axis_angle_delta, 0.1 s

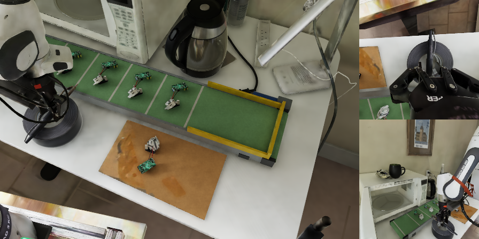R 334 45 68, -18 4 -98, 25 97 -1, 46. Camera -52 -413 818, 51 12 -85, 23 -97 0

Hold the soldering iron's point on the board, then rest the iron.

position: 0.2 0.3 -0.4; rotation: 0.70 -0.50 0.51 0.8; gripper: 0.6
